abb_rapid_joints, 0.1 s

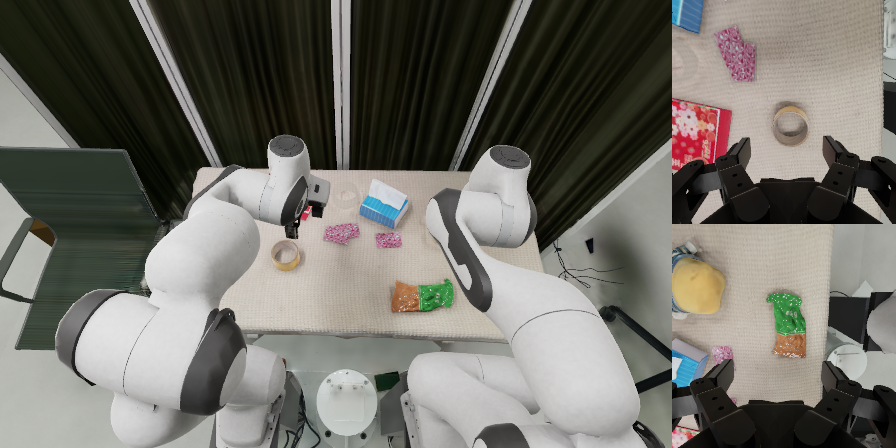R joints -1 -40 -1 -154 1 113 44, 328 -257 306, -2 2 -100, -100 3 2, 85. L joints -6 -19 -9 -149 -2 131 37, 405 147 243, 4 2 -100, -99 10 -3, 71. Camera -119 20 1151, 50 2 -86, 5 -100 1
T_ROB_R: MoveAbsJ [-1.1,-39.9,-1.1,-154.4,0.7,113.3,44.3], vmax, fine, tool0;
T_ROB_R: g_MoveTo 84.9;
T_ROB_L: MoveAbsJ [-6.2,-19.4,-8.8,-148.9,-1.6,131.5,37.4], vmax, fine, tool0;
T_ROB_L: g_MoveTo 71.0;

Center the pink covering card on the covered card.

T_ROB_L: MoveAbsJ [-7.5,-0.4,-12.3,-139.5,0.0,138.9,32.9], vmax, fine, tool0;
